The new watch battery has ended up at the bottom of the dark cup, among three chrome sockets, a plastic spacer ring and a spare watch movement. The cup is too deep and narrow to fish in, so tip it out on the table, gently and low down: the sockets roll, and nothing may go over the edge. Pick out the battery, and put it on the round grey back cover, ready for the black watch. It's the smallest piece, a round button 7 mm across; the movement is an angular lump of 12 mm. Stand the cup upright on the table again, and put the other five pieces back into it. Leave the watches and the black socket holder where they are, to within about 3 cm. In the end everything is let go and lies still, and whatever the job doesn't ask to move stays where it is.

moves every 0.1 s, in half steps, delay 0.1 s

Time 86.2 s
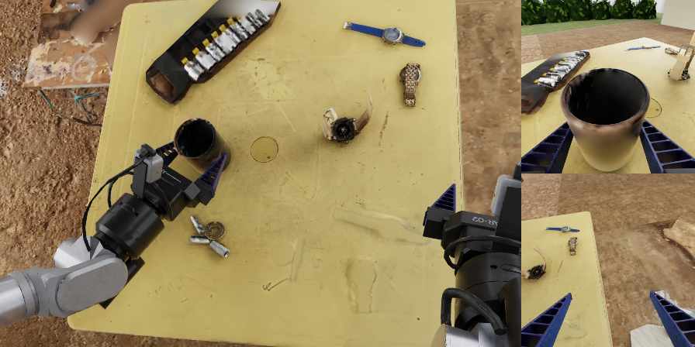C567 R539673298519557580597501476104e503639183 L430703336554526580583500444074e362630250

L501500498500500500530
L501500498500500500530
L495496489488504510521
L485492479475506522500
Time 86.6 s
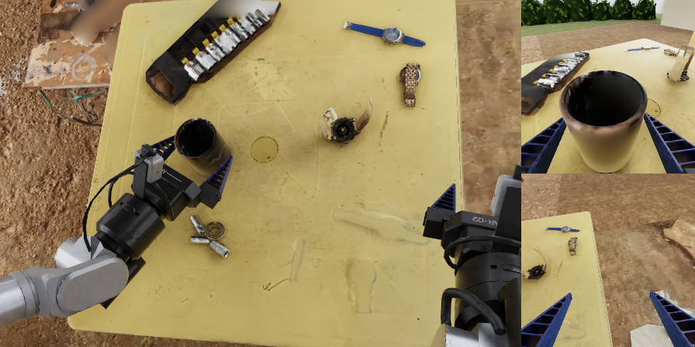C567 R539673298519557580597501476104e503639183 L430703335554528579582500443101e362631249

L490484488483504512500
L522470495492504500500
L490488486487502512500
L464486478478498517500e607532386
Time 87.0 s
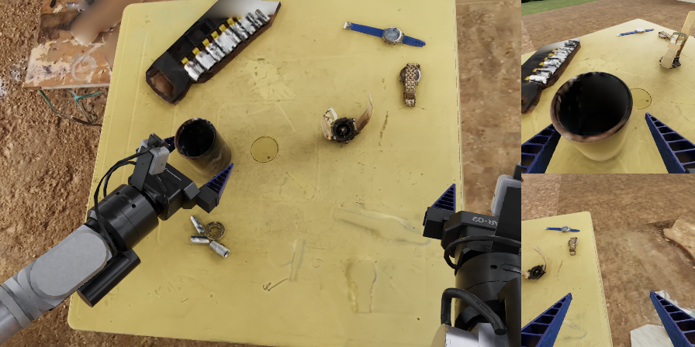C567 R539673298519557580597501476104e503639183 L433700332555542572579502438102e364632235

L441490470469496528500e570512428
L458478467468500531500e534504467
L475466466473504527500
L486466460474508525500
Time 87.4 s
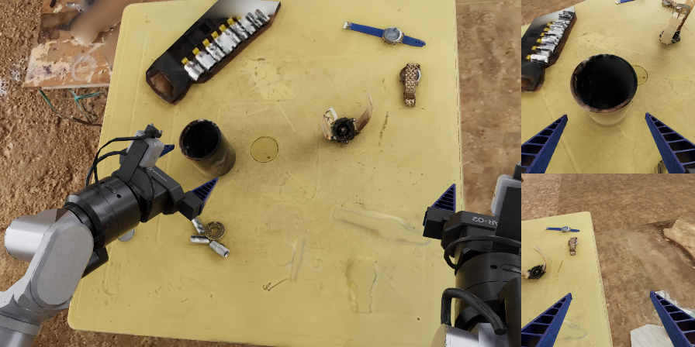C567 R539673298519557580597501476104e503639183 L425698325545566560578503437103e377636222

L496476480487504512500
L500488500e482496510
Le481496506
L499502496
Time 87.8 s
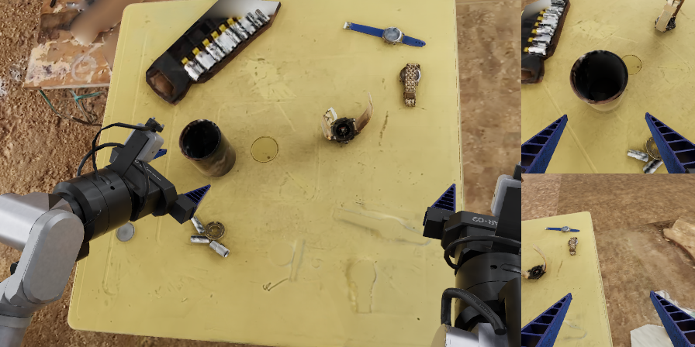C567 R539673298519557580597501476104e503639183 L424694321541574553576504435103e376636223

L501502496
L501502496
hold
hold
